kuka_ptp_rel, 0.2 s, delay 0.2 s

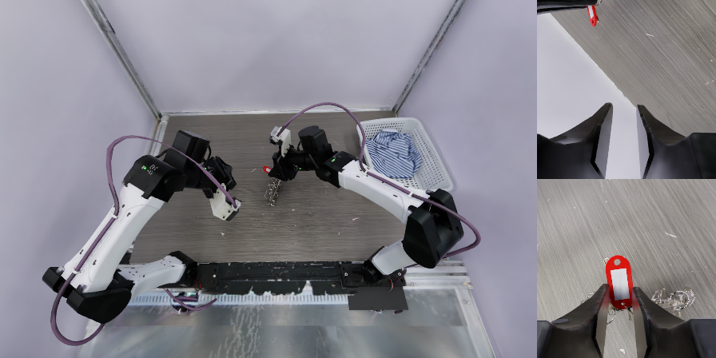R joints 37 89 66 -11 -28 -8, 301 16 186, 30 82 -49, 90 -42 -15, 22. L joints -31 66 79 -68 15 112, 242 147 276, 34 -50 -80, -43 67 -61, 24. Camera -112 15 856, 49 2 -87, 0 -100 -3

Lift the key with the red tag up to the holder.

R: PTP_REL {A1 -0.47, A2 0.95, A3 0.74, A4 1.18, A5 -4.40, A6 -1.04}
R: GRIP(0.0)
L: PTP_REL {A1 -1.39, A2 0.15, A3 0.44, A4 0.12, A5 -1.23, A6 -0.31}
L: GRIP(23.6)
